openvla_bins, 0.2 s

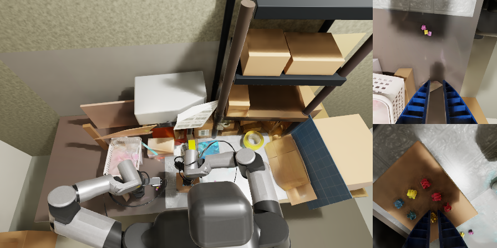R 31 335 1207, 1 49 87, 60 -70 39, 10. L -239 352 1100, 1 49 87, 18 86 -48, 19. Camera 1300, -1 -49 -87

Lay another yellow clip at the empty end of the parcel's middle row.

128 128 128 128 128 128 62 128 128 128 128 128 128 47
